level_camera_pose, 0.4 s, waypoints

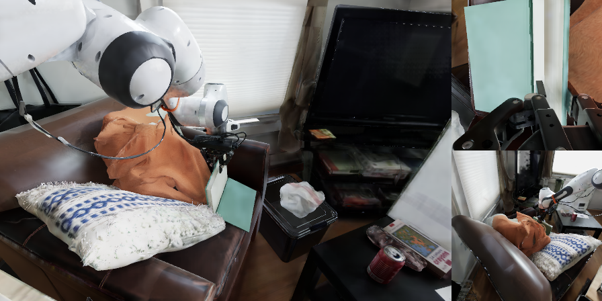R -10 522 745, 5 100 -4, -96 6 27, 24. Camera 861, 2 50 87, 100 -5 0
R497631436505600496404506527024

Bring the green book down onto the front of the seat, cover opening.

R497632436507600494404508528000
